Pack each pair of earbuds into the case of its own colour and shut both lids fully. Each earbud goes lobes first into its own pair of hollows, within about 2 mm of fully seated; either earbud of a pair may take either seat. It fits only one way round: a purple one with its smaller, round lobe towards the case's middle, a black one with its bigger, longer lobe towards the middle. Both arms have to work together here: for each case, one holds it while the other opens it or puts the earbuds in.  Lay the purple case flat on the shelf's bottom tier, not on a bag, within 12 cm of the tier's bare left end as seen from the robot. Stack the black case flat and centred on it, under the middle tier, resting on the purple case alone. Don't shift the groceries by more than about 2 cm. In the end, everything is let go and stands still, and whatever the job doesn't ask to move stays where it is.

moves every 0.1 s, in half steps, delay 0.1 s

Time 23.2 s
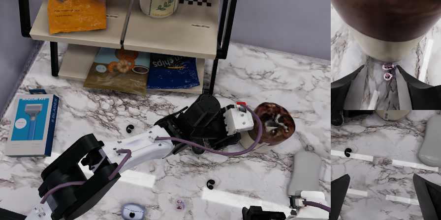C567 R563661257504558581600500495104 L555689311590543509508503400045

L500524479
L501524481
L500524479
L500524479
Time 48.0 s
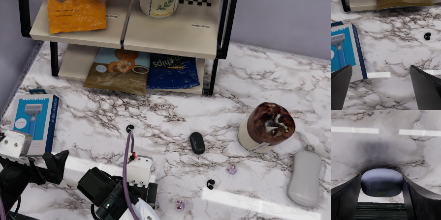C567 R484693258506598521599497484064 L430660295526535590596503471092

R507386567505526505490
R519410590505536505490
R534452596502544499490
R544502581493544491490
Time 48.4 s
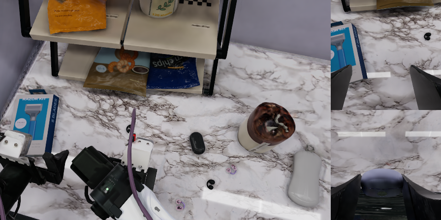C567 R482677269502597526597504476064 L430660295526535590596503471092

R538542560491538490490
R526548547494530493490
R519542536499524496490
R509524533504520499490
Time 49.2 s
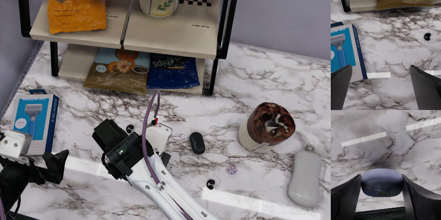C567 R488686279511598519590498457064 L430660295526535590596503471092

R501530516504508499490
R501528516504508499490
R499524519506508500490
R501524516506508500490
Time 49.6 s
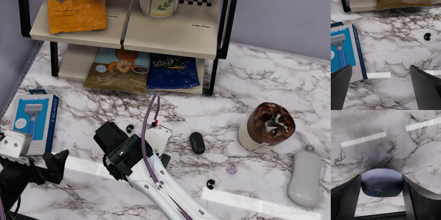C567 R488690279511598519590498456064 L430660295526535590596503471092

R502524516506508498490
R501514516506508500490
R499506519506506500490
R501506516506506500490
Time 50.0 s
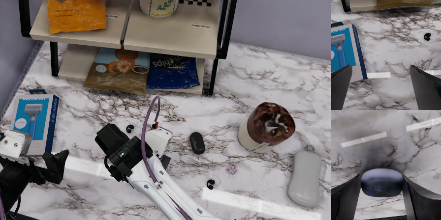C567 R488692278511598518590498456064 L430660295526535590596503471092

R502504516504506499490
R502504516504506499490
R502502516504506499490
R502502514504506499490
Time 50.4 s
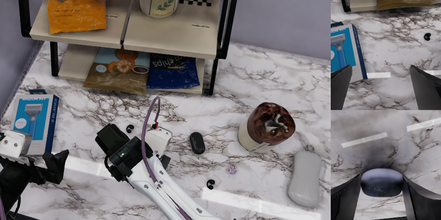C567 R488693279511598519590498456064 L430660295526535590596503471092

R500498515504506499490
R499496513504504499490
R498496509
R502496501
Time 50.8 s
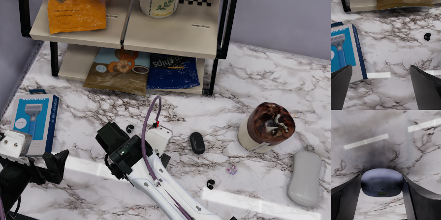C567 R488694281512597520589499454064 L430660295526535590596503471092

R503496497
R501498498
R501498496
R501498496
R501498498
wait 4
R499498498501498502528
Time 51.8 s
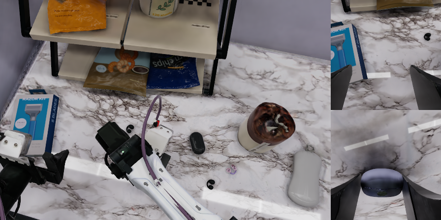C567 R488694281512597520588499453064 L430660295526535590596503471092

R499498498501498502528
R499498498500498500526
hold
hold
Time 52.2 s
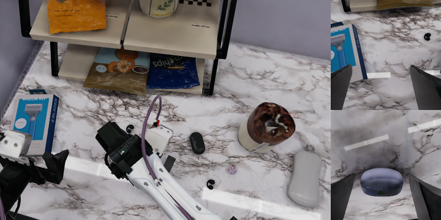C567 R488693281512597520588499453090 L430660295526535590596503471092

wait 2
R501482498
R501466498
R499448498
R498432501
R514420492510494499500
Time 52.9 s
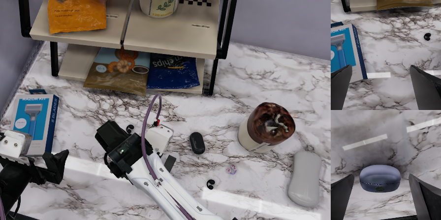C567 R489690281513597519588498453090 L430660295526535590596503471092

R534416480517488493500
R536426479517488493500
R539428485523486493500 L527510492502504499500
R535442486527484494500 L554518485502508499500
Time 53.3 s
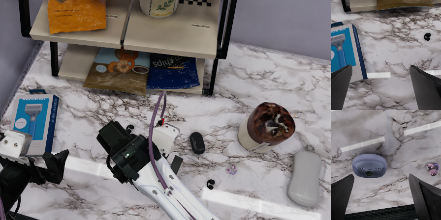C567 R494681278515596523590497456090 L430660295526535590596503471092

R545458477528480490500 L578528476504510499500
R528464488525484493500 L555534480
R522458498530482498500 L543542484502494499500
R522456504535482498500 L540542487502490499500
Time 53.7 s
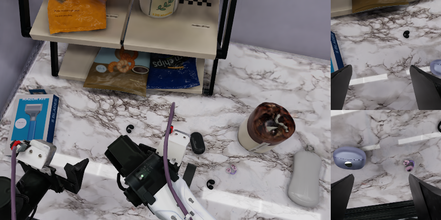C567 R502676273518593531593495462090 L444661291537533587592504460092

R537460492534480495500 L558544484504494499500
R522460498530484498500 L546544485
R520454503533482499500 L541540490502492499500
R523458502535482498500 L543532492505492496500
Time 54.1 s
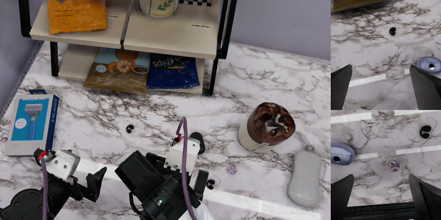C567 R509671269517589542595496470090 L454666288540533586590504457092

R535462490534480496500 L560536485507496496500
R524462497530484498500 L548536484
R521456502534484501500 L544532487507498496500
R521458502535484500500 L549524488508496491500
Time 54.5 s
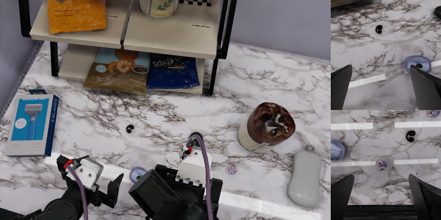C567 R516667265515583553597497477090 L465671285542533585589506454092

R531466493534482496500 L560524483508500491500
R524464497530484498500 L551526483505502495500
R505468511525490501500 L538520489506498492500
R491478519517494501500 L534506495506496486500
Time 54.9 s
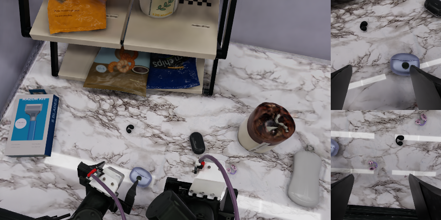C567 R522663262512577563599498484090 L474677282543533584587509451092

R485492519511496501500 L534506495507498488500
R485498515509498502500 L527508494506500490500
R485498515509498502500 L524500497506498490500
R485498515509498502500 L522496496506498490500
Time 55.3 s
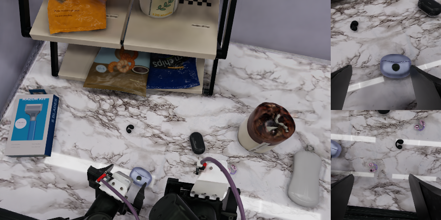C567 R522661263511575566599498486090 L479681281545530584587507451092

R489498512507498502500 L518498497504498493500
R492500509 L513500496503500495500
R497502505 L512500497
R499504502 L513502496
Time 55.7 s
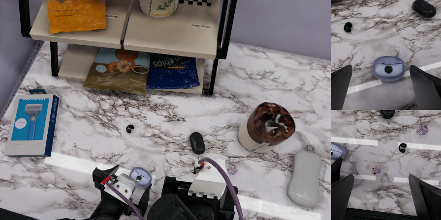C567 R521661265509572568599500487090 L482681280546528584587506450092

R500504500 L510502497
R501504498 L503500497
R501504498
L498498499
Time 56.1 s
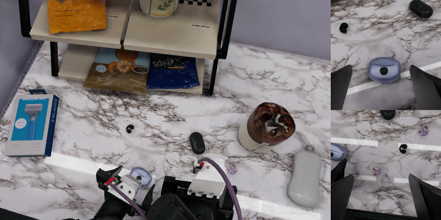C567 R521661265509572569599500487090 L484682280547528584586505450092

L496498499
L496498499
L496500499
L496500499
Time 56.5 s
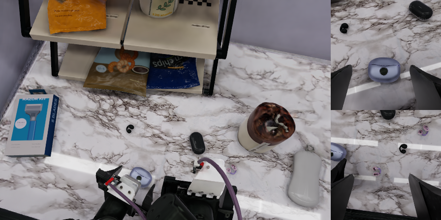C567 R521661265509572569599500487090 L484682280547527584587505450092

hold
hold
hold
hold
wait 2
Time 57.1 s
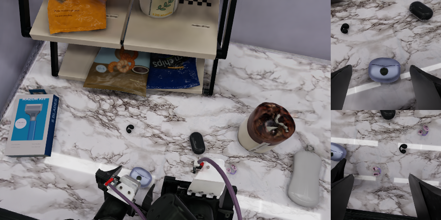C567 R521661265509572569599500487090 L484681280546527584587505451092

L498504499
L498504499
L498504499
L498504499
L498504499
L498504499
L498504499
L498504499
L498504499
L498504499
